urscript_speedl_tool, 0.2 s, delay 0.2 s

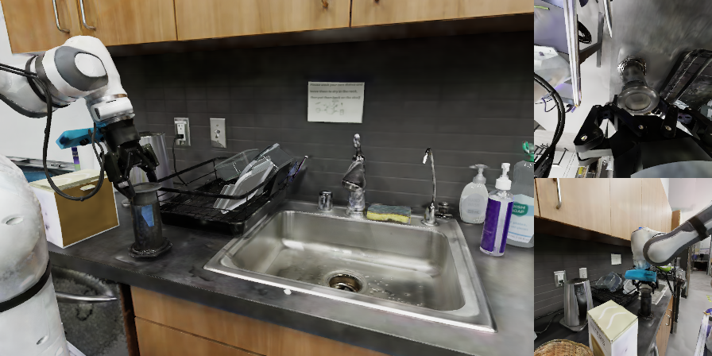R -287 231 718, 30 95 -11, 27 3 96, 85. Camera 386, 0 27 96, 100 2 0

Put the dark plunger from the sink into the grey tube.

speedl(in_tool([0.007, 0.000, 0.015, 0.00, 0.00, 0.00]), a=5)
rq_move(126)
